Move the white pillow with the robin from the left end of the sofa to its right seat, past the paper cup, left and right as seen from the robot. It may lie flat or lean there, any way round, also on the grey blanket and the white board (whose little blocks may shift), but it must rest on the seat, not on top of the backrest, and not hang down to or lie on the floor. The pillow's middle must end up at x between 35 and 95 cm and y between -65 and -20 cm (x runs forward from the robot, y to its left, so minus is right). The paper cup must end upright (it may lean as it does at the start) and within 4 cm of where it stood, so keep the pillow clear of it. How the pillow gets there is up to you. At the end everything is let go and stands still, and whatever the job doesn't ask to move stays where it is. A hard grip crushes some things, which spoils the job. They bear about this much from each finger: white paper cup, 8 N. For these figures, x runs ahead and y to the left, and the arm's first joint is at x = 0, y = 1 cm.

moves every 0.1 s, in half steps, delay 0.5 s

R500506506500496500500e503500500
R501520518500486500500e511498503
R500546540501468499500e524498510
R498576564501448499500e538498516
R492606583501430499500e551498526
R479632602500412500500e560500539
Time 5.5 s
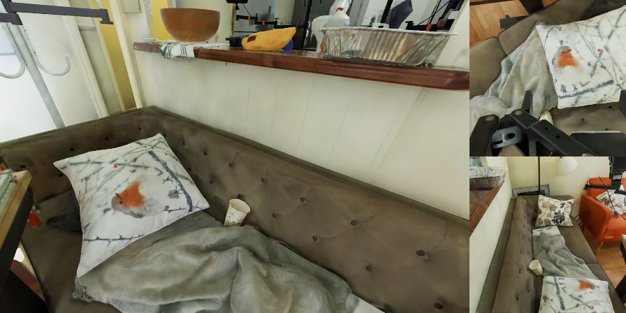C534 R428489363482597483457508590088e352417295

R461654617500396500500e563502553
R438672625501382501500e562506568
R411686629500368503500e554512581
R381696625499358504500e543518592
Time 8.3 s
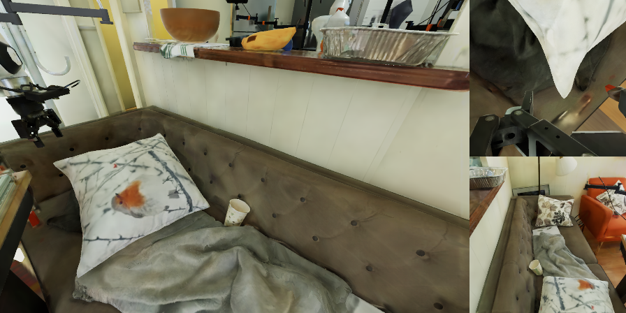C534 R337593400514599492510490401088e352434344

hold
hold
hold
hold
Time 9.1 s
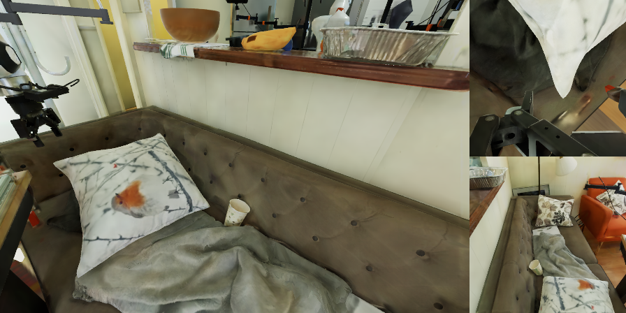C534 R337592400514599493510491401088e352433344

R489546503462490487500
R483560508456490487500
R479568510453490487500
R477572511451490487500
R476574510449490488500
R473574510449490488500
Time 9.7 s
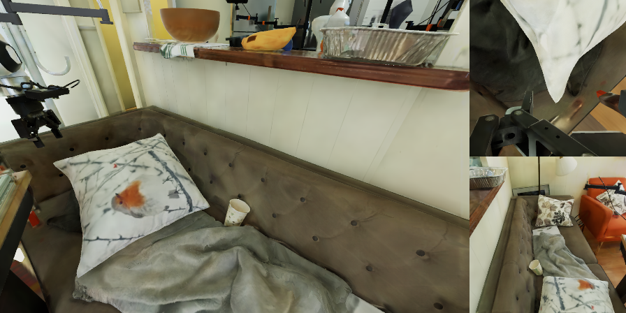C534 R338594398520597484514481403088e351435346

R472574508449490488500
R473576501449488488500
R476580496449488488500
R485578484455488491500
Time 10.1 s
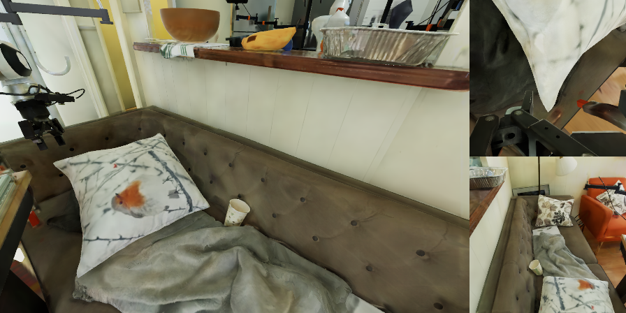C534 R338599398529590468518463409088e348443354

R492574480465490495500
R497564477472492497500
R502550479477494497500
R500536486483494497500
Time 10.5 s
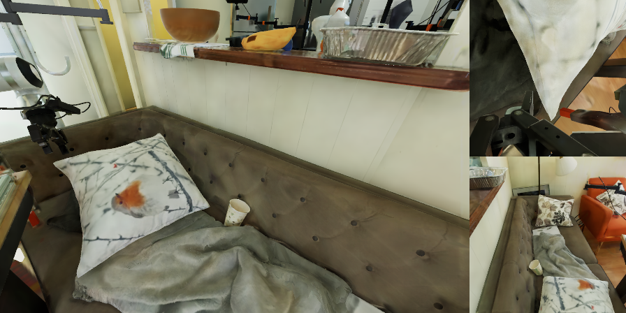C534 R338607397541577450521439423088e343460364

R502528490487494498500
R502524490487494498500
R503524489487496498500
R504524487489496497500
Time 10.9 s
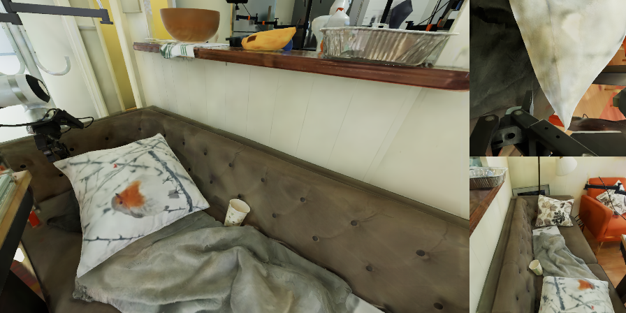C534 R338616394545568442523429434088e340472369

R504526487489496497500
R504526487490494498500
R502522490490496498500
R499518493493498499500
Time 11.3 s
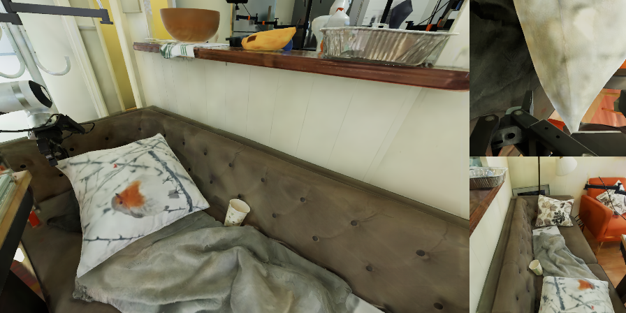C534 R339618392547565441524426437088e339475370

R496514496493498499500
R494512497493498499500
R494512497493500499500
R496512496493500499500
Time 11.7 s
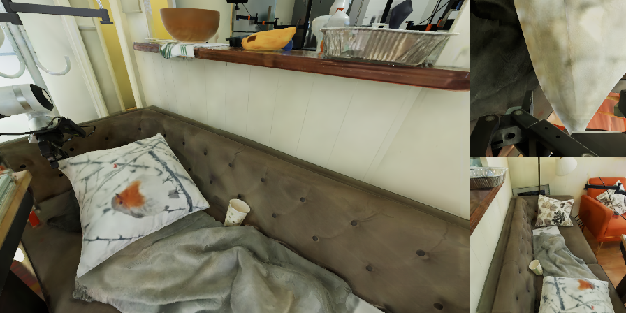C534 R341620391548564440525425439088e339477371

R496512496
R496510496
R496506499
R496500499
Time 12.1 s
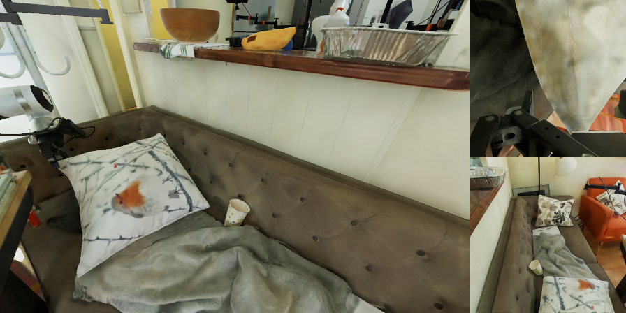C534 R341620391549563440525424440088e338478371

R496496499
R496496499
R496496499
R496496496
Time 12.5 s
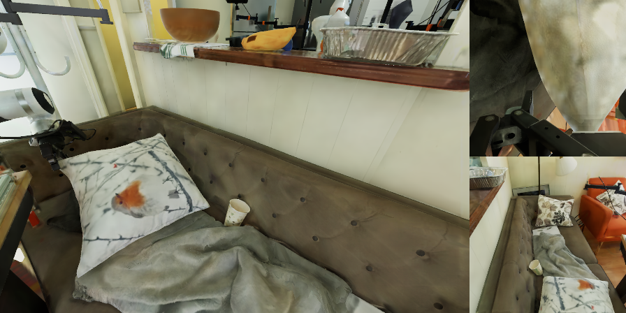C534 R341622390550561439525422442088e338481371

R497496497
R499496496
R500496497
R500496497
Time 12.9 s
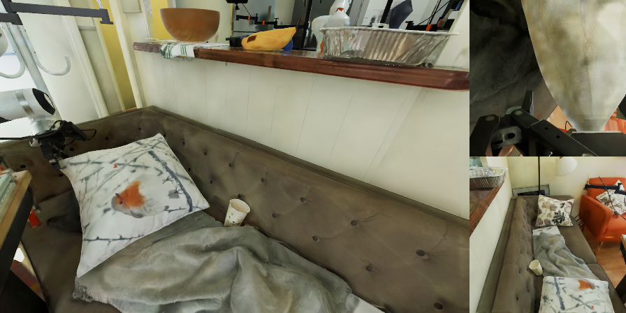C534 R340622391550561439525422442088e338481372

R501496499
R501496499
R501496499
hold
hold
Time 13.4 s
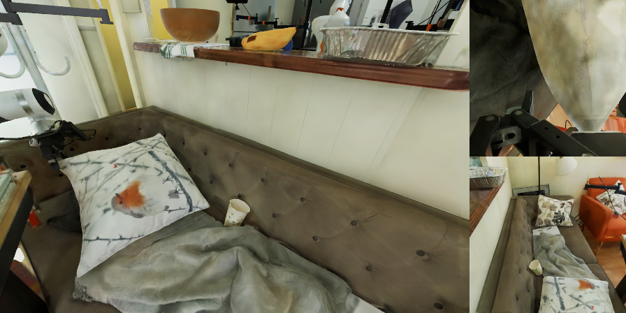C534 R340622391549561438525422442088e338481372

hold
hold
R501500496
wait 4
R499502501501500501460
R499502501501500501460
R499502501501500501460
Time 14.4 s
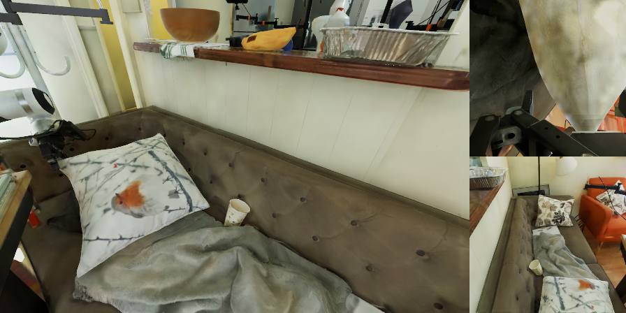C534 R340622390549561438525422442088e338481372

R499502501501500501460
R499504501501500501460
R499504501501500501460
R501502501501500499460
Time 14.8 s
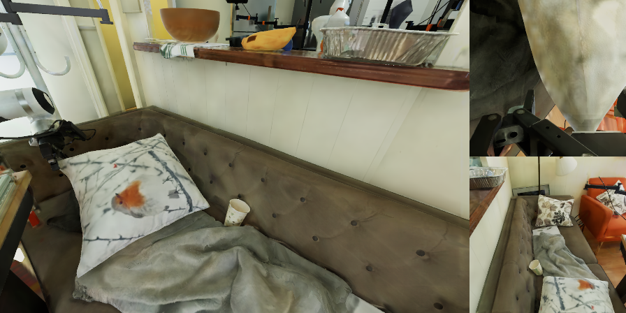C534 R340621390549561438525422442075e338481372

R504500501501500499463
R504500501501500499473
R504502501501500499477
R503504503501500499477
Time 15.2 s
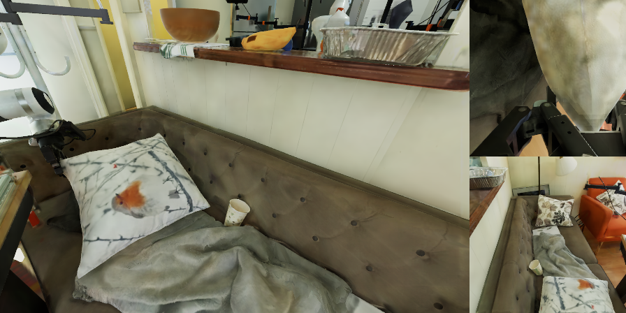C534 R340622390549562438525422442042e338481372

R503504503501500499478
R503504503
R503504503
R503504503
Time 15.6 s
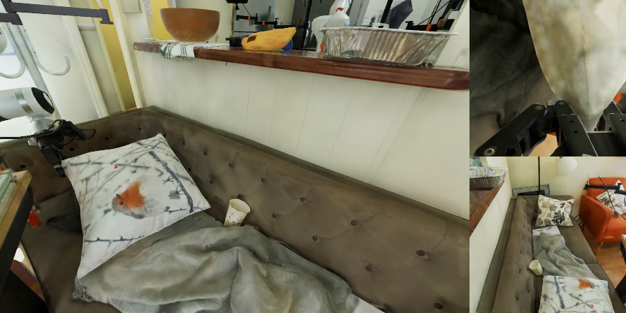C534 R340621390549562438525422442022e338480371

R503504503
R503494500496498501490
R503484497489496503490
R504462493479492507490
R507440487469490511490
R509406480459488515490
R507378476452486516490
R506352469449486519490
R506336463449488519490
R510326459453488518490
R510362465466492508490
R516356462469492505490
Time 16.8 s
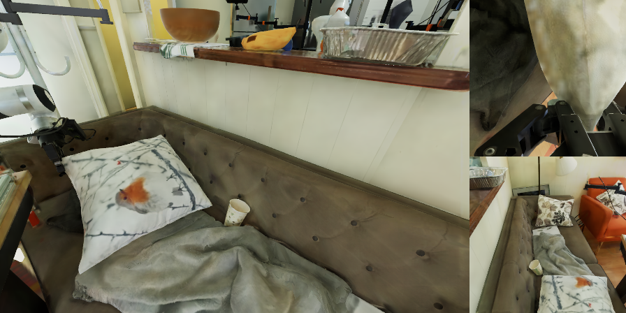C534 R342616389550557435532418453022e340479371

R522348456467490507490
R526332449465490507490
R519362459473494504490
R519366462477494503490
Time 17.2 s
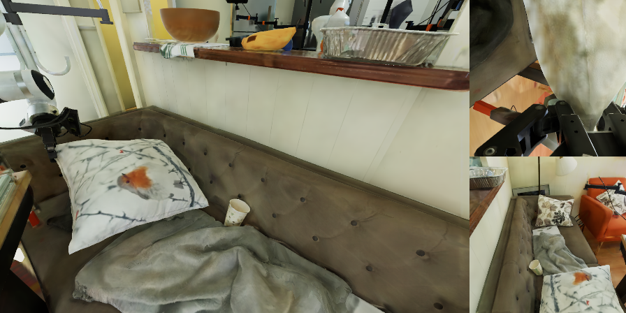C534 R344599386549548427544414473022e343472370

R520370461477492503490
R517378461477492503490
R516386465480494500490
R512412472486496497490
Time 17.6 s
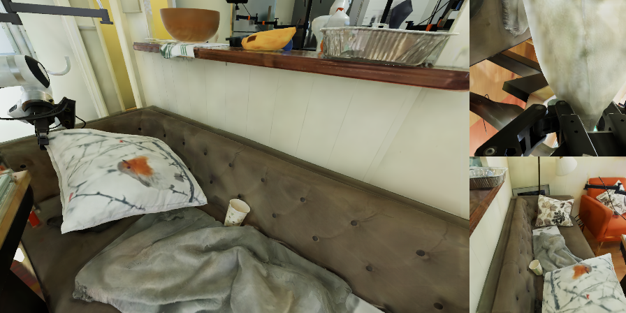C534 R347583383550541424551415487022e346463367

R507432479489498494490
R503446483490500493490
R502452484490500493490
R502454487492500494490
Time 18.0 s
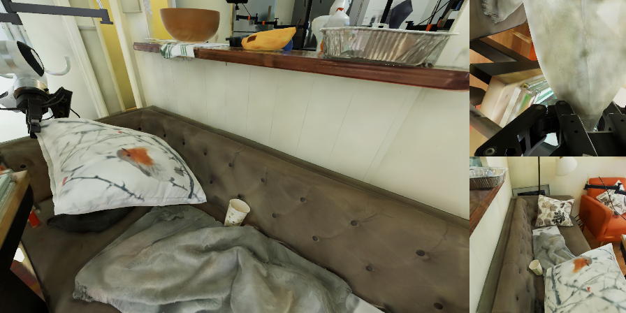C534 R350569379551537422555417497022e348455363

R500454489492500494490
R500458492493500496490
R500468494496500496490
R500482497
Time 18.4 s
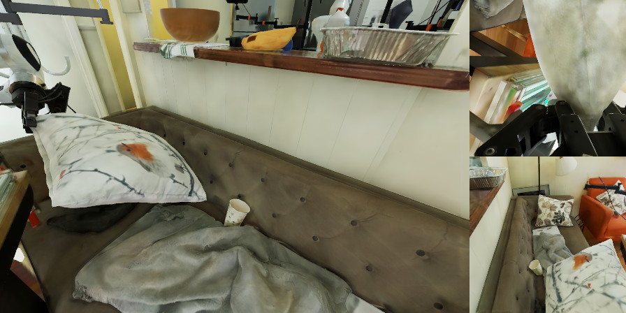C534 R350567378551536422556417498022e349452361

R500494497
hold
R500504497
R500504497
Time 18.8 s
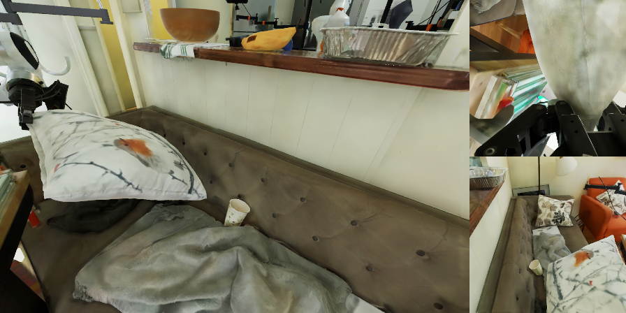C534 R350562377552533421554416501022e349451361

R500504500
hold
R499504501
R519504487
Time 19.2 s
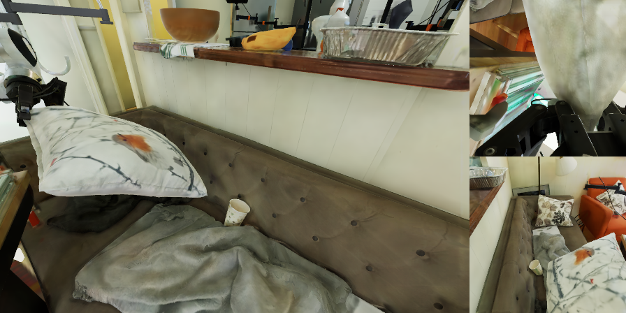C534 R350560377553532421554416502022e349450360

R540504472
R563504458
R580502450
R584500454
R588498453507496501490
R590498451506494503490
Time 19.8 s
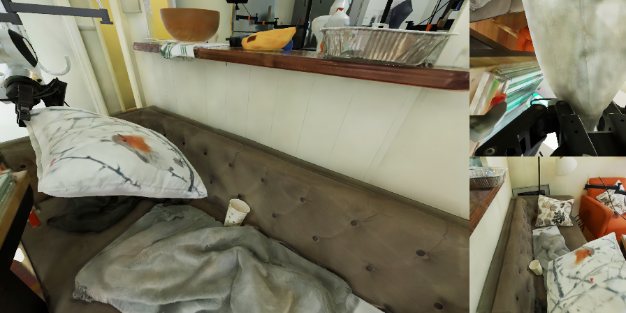C534 R352560375552531420554416502022e350450360

R591498450507492504490
R571498464507492504490
R571498464507492504490
R575498463507492504490
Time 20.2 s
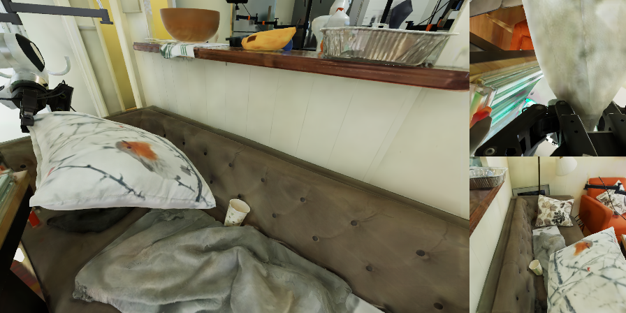C534 R360561368550529419553415502022e353447358

R585498458507490504490
R570498468504492504490
R571498467504492504490
R574500464506492506490
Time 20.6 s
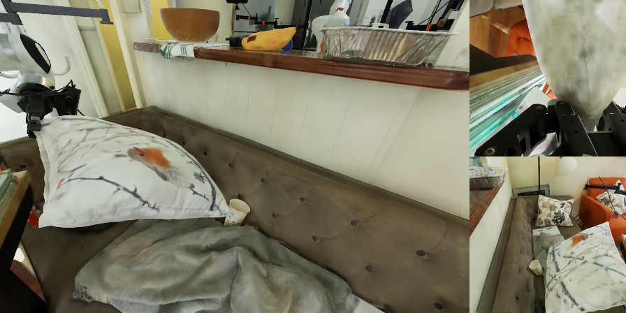C534 R371561360550529418552415501022e358442354

R584502460506492506490
R567500471506492506490
R570498468506492506490
R574498467507492504490
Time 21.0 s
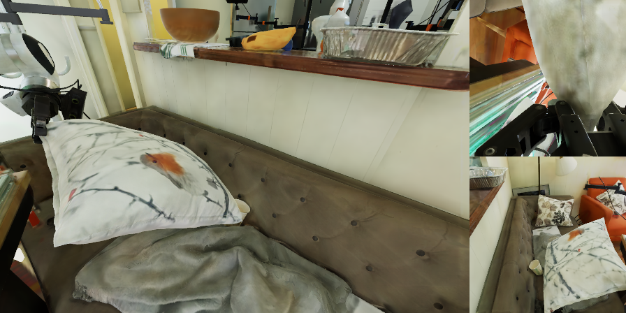C534 R382561353550529418552415501022e361438350

R584500463507490504490
R568498472507492504490
R568498470506492506490
R572498468506492506490
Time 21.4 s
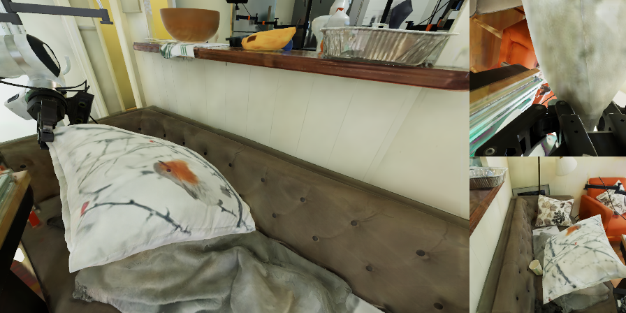C534 R391561346549529418552415501022e364435347

R582500464506492506490
R567500474504492504490
R568500470504492504490
R571500470504492504490
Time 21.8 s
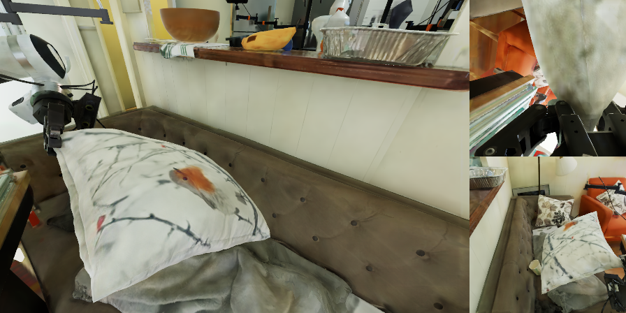C534 R401561340550530418552415501022e367432343

R582500464506492506490
R565500475506492506490
R568500472506494506490
R572500471506492506490
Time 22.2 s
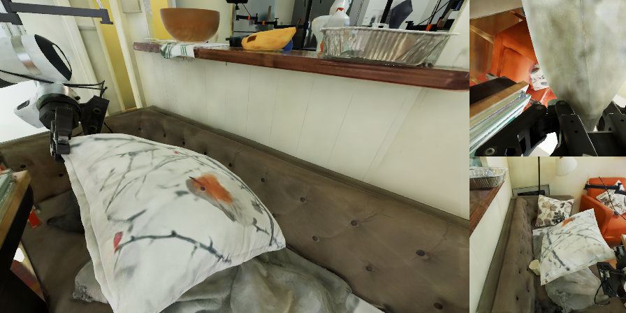C534 R410560333550529418552415501022e370431340

R582500467506492506490
R565500475506492506490
R568502472506492506490
R572502471504492504490
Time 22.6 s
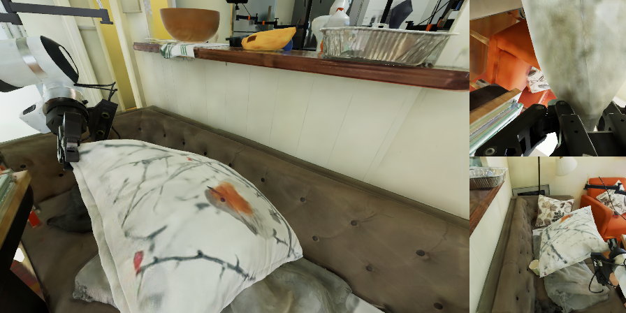C534 R420561326549530418552415501022e373429338

R582504467504492504490
R565502478504494504490
R567512477508494503490
R572522477511494503490
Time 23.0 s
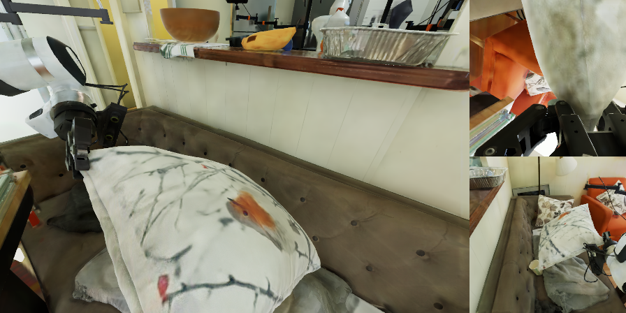C534 R428561320550530418552415501022e376429335

R584530474513496502490
R568524481510496502490
R567538482513500496490
R571552489517502495490
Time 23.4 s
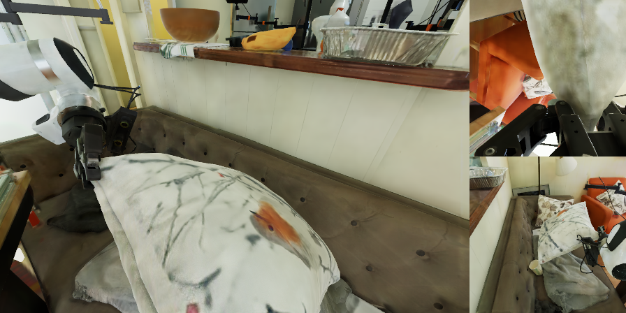C534 R437561314550530419552415500022e379428333

R579566492521502490490
R569554499517500492490
R571562501520502489490
R569572505524504488490
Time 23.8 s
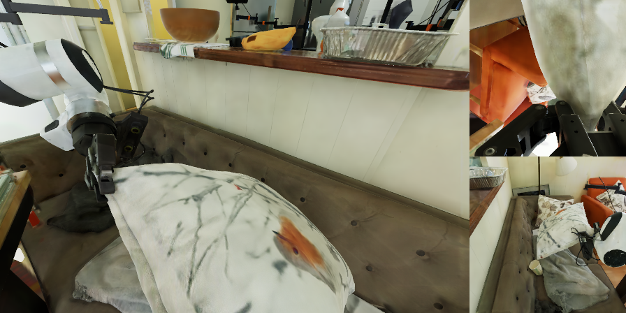C534 R446564308548534419553415496022e383429332

R571578509527504488490
R572586511528506486490
R572594511531508486490
R565588512528506486490
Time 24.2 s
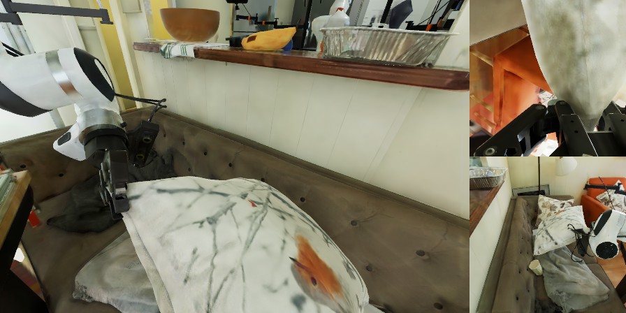C534 R453571304546540421550415486022e389432334

R559584515526504489490
R551574517523502489490
R545566520518500490490
R541556522517500492490
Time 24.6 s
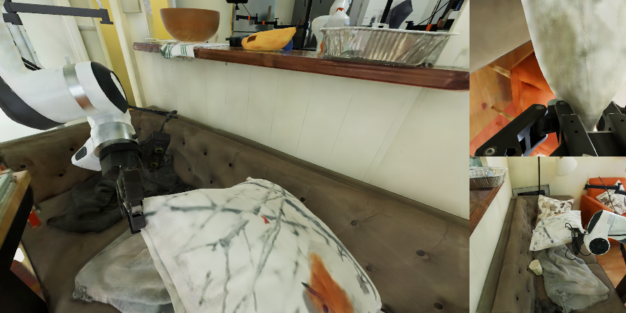C534 R459581303544547424545415473022e395437337

R537542520513498493490
R534536517511496494490
R531532517511496494490
R528530517510496496490
